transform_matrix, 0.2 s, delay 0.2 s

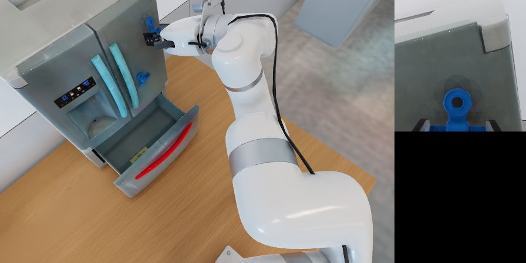R 557 -298 496, 89 21 -41, 11 -96 -26, 49. Camera 158 -2 952, 29 -33 -90, -74 -68 1
matrix: 0.449 0.112 0.886 0.557 -0.182 -0.960 0.213 -0.298 0.875 -0.257 -0.411 0.496; gripper: 0.049

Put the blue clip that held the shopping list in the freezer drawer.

matrix: 0.478 0.103 0.872 0.540 -0.166 -0.965 0.204 -0.301 0.862 -0.242 -0.444 0.513; gripper: 0.006
